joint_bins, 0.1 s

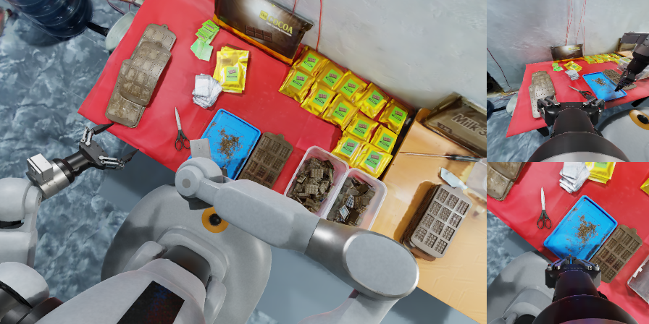R joints 19 78 -80 104 153 -30 67, 325 68 34, 4 3 -100, 63 -78 0, 6. L joints 115 -80 -74 -136 -14 34 46, 296 330 122, 78 -22 -59, -27 -96 0, 102. Camera 355 -19 895, 6 3 -100, 50 -87 0

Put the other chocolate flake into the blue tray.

127 128 128 127 127 127 127 12 128 128 128 128 128 128 128 255
